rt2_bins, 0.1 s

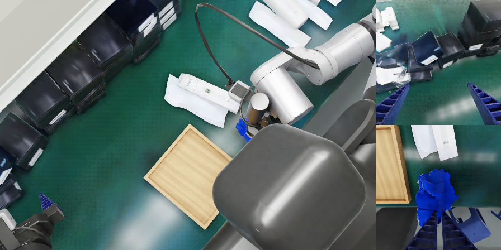R 158 -211 132, 0 2 -100, 7 -100 -2, 9. L 430 321 215, 76 -21 -62, -26 -97 1, 103. Camera 142 83 1311, 13 -14 -98, -73 -68 0

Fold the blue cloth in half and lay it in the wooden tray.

0 128 141 126 128 128 128 255 128 128 128 128 128 128 0
